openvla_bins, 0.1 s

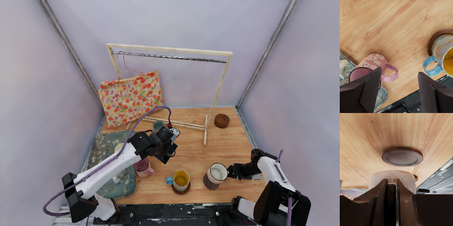R 318 343 744, -33 57 75, 0 80 -60, 15. L -35 209 681, 28 27 92, 77 50 -39, 56. Camera 873, -3 -66 -75

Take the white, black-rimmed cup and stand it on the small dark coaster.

128 128 128 128 128 128 0 128 128 128 128 128 128 159
